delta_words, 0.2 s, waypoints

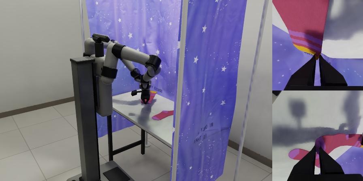R 74 735 1733, 3 96 28, 11 -28 95, 9. L 110 731 2010, 36 81 47, -93 27 25, 8. Camera 823, 0 34 94, 100 0 0

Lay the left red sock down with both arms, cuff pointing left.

R right 3 up 3 away 10 ccw 8 close 9 L left 29 up 2 away 11 tipaway 1 ccw 8 tipleft 1 close 8
